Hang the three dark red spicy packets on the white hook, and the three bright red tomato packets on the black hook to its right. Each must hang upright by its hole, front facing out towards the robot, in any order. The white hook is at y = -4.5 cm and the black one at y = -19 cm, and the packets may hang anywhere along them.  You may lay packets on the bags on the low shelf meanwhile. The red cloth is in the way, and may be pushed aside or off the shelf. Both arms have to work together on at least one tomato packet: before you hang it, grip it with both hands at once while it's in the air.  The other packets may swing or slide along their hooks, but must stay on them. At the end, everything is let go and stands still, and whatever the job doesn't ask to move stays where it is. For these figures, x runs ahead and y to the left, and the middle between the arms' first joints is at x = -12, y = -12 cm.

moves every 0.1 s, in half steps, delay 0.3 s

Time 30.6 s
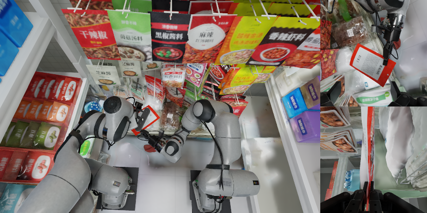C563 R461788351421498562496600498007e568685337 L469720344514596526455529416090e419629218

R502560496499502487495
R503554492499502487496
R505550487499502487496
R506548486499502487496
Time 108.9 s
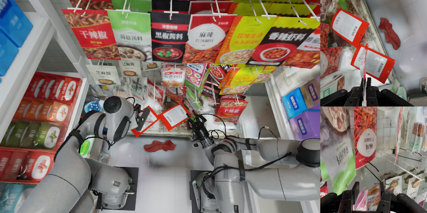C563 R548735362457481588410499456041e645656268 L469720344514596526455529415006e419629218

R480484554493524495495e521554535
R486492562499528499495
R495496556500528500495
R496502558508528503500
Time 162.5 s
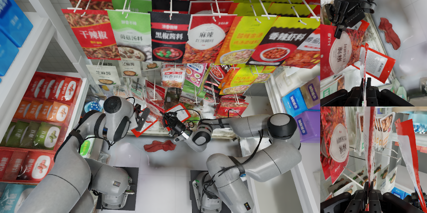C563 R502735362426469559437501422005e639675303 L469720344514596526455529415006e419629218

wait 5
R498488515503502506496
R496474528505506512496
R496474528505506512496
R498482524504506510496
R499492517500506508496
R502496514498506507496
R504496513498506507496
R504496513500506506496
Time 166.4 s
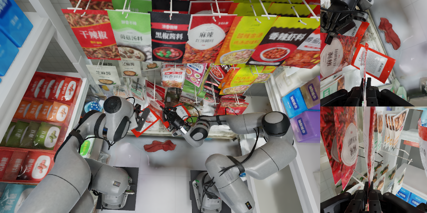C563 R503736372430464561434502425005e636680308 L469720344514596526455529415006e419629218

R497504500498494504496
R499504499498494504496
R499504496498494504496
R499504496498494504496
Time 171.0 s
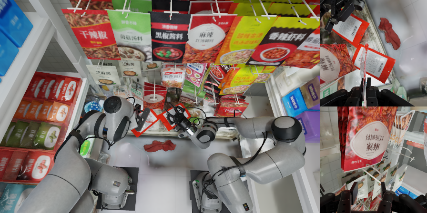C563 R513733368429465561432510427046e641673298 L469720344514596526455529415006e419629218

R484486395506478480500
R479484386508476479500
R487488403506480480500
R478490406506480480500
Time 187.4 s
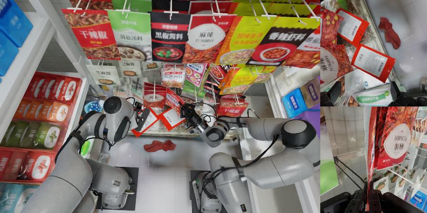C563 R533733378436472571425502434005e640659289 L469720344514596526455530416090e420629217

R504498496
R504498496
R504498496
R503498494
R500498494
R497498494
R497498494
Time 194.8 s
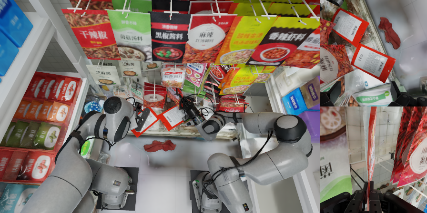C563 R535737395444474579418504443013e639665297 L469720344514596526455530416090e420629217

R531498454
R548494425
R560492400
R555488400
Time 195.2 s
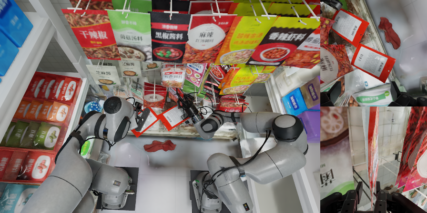C563 R535738398447473580416503445029e640669298 L469720344514596526455530416090e420629217

R531506398505496490500
R502524400506492480500
R484530406508490476500
R469542417510488466500
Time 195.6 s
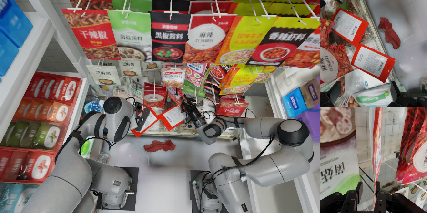C563 R541739391449472582415501448029e643670293 L469720344514596526455530416090e420629217

R460550425514488459500
R464548432519486453500
R468544437522486450500
R479538443525488447500
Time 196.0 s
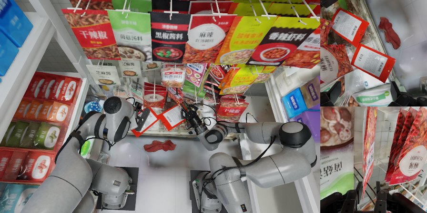C563 R539745381446476581416513448029e644670291 L469720344514596526455530416090e420629217

R492534447525488447500
R498532448525488447500
R499530449526488446500
R499530449526488446500
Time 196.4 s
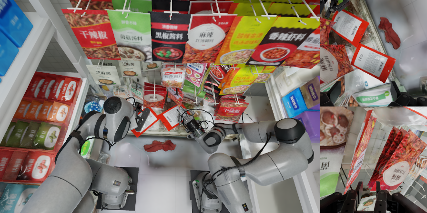C563 R534752375440481578422537449029e643671294 L469720344514596526455530416090e420629217

R498530448526488446500
R498530445525488447500
R498528442525488447500
R498528442525488447500
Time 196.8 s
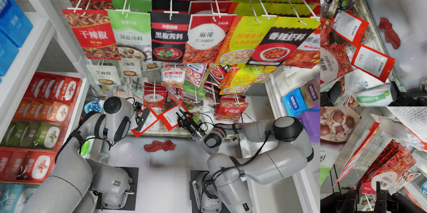C563 R533758372436487576435561456029e641669296 L469720344514596526455530416090e420629217

R499526441525488447500
R501526442523490449500
R504528442523490449500
R506532442522492447518
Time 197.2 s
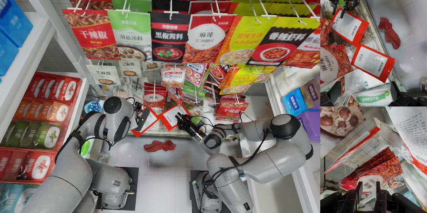C563 R532764368433493574453581464029e639668298 L469720344514596526455530416090e420629217

R511536441522494447518
R514540438522494447516
R519544436522494447500
R522550436520494448500
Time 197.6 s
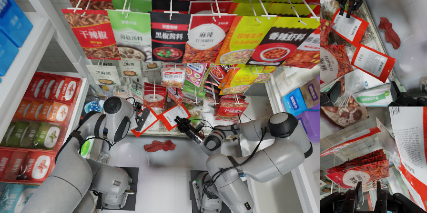C563 R530769363431500572475594476037e638667300 L469720344514596526455530416090e420629217

R524548437519494450500
R520536448514496462500
R516532461507496475500
R514528474503496483500
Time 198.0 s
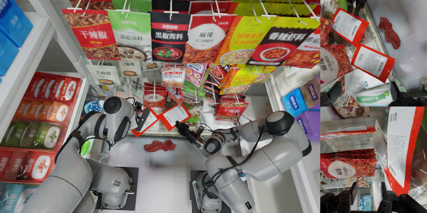C563 R531777356431508572500599488047e637668302 L469720344514596526455530416090e420629217

R511528479502498490500
R510530485500498492500
R510528488
R509526489
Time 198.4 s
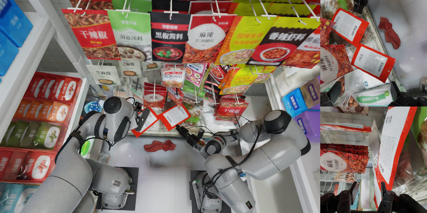C563 R532782352431513571513599494047e636669303 L469720344514596526455530416090e420629217

R509524489500500497500
R509522489502498496500
R509520489
R509512489
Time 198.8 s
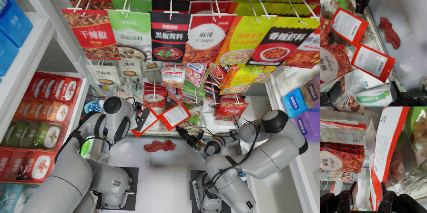C563 R532786351432515571515599494047e636671305 L469720344514596526455530416090e420629217

R509506489
R508500488
R509498486
R509496486
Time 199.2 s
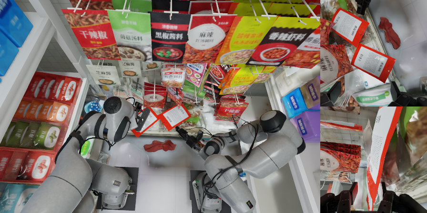C563 R532789352432515572516599494047e637675306 L469720344514596526455530416090e420629217

R509496486
R510494488
R507492490
R505490493
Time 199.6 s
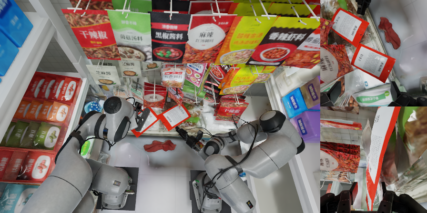C563 R532790352432515572516598494047e637675306 L469720344514596526455530416090e420629217

R504488496
R504488499
R503488497
R501492499
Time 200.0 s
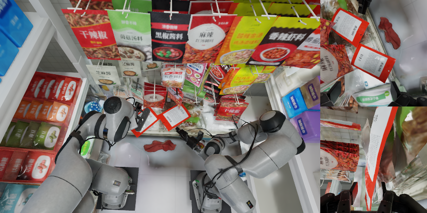C563 R533790350431516571517598495047e637675306 L469720344514596526455530416090e420629217

R500494497
hold
hold
hold
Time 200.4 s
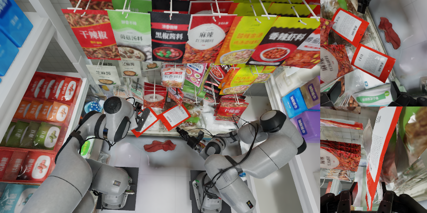C563 R534789350431515571518598496047e636674305 L469720344514596526455530416090e420629217

hold
hold
hold
hold
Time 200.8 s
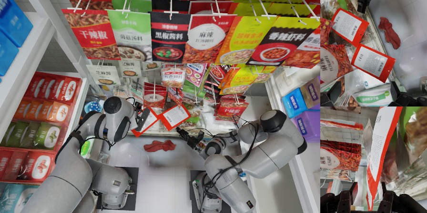C563 R534789350431515571517598495047e636673306 L469720344514596526455530416090e420629217

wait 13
R494510511
R489518521
R476520533
R463520542
R452518548
R446516550
R446518550
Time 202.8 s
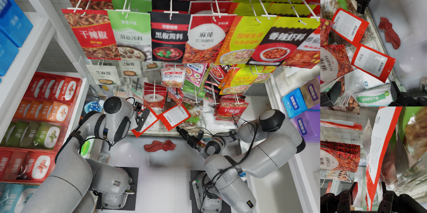C563 R533790352431515571517598496046e635674307 L469720344514596526455530416090e420629217

R450520549
R465518535
R478516523496502496500
R490512512496504496500
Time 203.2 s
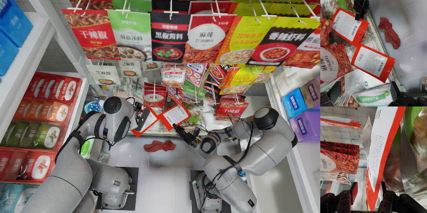C563 R527791359430513570515599496046e632678312 L469720344514596526455530416090e420629217

R498512510496504496500
R498510510497504494460
R498510510497504494460
R500504508496504498460
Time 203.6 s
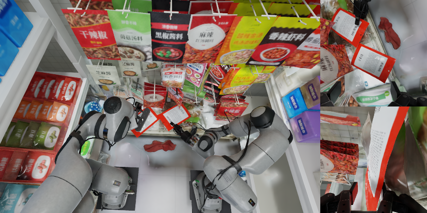C563 R523792361430513570515599496046e630679314 L469720344514596526455530416090e420629217

R497494506493504504475
R500488503491504508491
R507492499487504509494
R509490495485506511495
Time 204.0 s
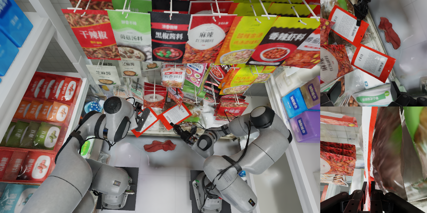C563 R523793362431515570516599494009e630680314 L469720344514596526455530416090e420629217

R509488495485506514500
R510490493485504511495
R510494490488504508495
R528494471491504505495
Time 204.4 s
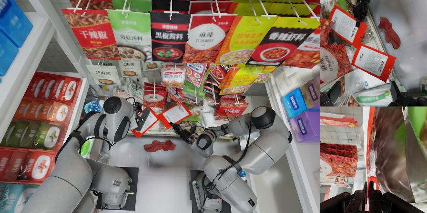C563 R522791363431515571513599492006e630680314 L469720344514596526455530416090e420629217

R547494454491504505496
R559486429490500510495
R569480406490498512495
R551462393481492523495
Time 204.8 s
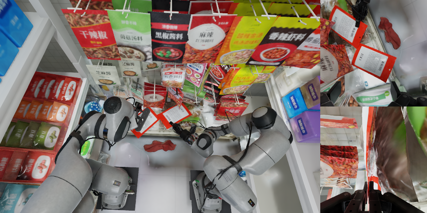C563 R522791363431515571510599490006e631679313 L469720344514596526455530416090e420629217

R528442389475488534495
R511418400467488541495
R502398411465488541496
R501384425462490541496
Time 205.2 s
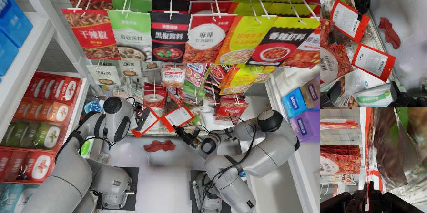C563 R527789355429512569503599486005e636678307 L469720344514596526455530416090e420629217

R502370435462492541496
R507366455465494541496
R513368467466494543496
R520378484470496544496
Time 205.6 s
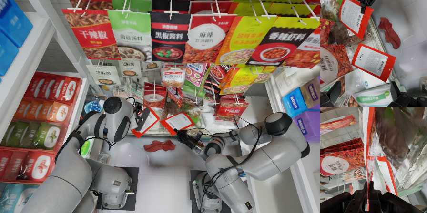C563 R528779345426509566484593469005e638670301 L469720344514596526455530416090e420629217

R526388495471498546496
R529398508473500547496
R529404514473500547496
R528408518474500549496
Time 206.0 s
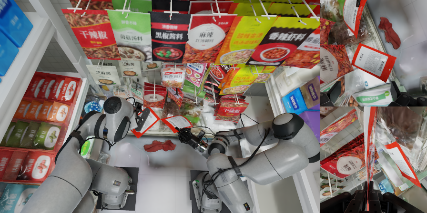C563 R529765344424505565465580452005e636656294 L469720344514596526455530416090e420629217

R526410519475500550496
R523414519475500550496
R522420518475498550496
R519426521477498551496
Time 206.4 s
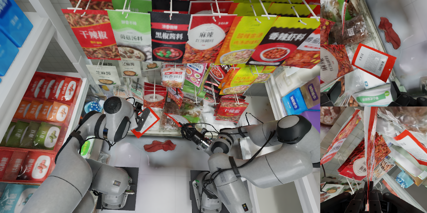C563 R534755350426498567447562442005e634649289 L469720344514596526455530416090e420629217

R519432526478498550496
R517440528481498550496
R515448527484498545496
R510456526489498541496
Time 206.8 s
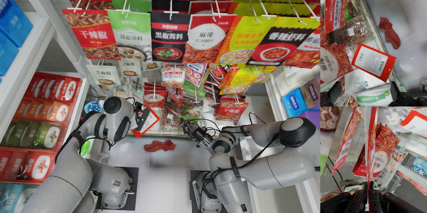C563 R537747355429490569433539437005e634647286 L469720344514596526455530416090e420629217

R505464517493498531496
R504466516495500530496
R502466514496500528496
R504466516496500528496
